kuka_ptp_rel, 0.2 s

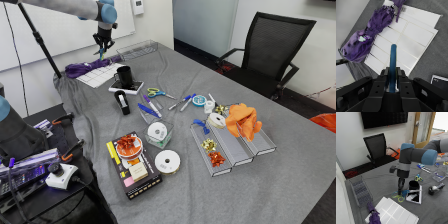R joints -164 -63 88 -107 -66 -31, 530 394 199, -24 35 -91, 66 -63 -42, 12. Camera 270 -725 624, 39 62 -68, 82 -58 -6

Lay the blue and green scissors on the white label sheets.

PTP_REL {A1 -0.02, A2 3.30, A3 4.24, A4 -6.06, A5 9.91, A6 -8.41}
GRIP(0.0)
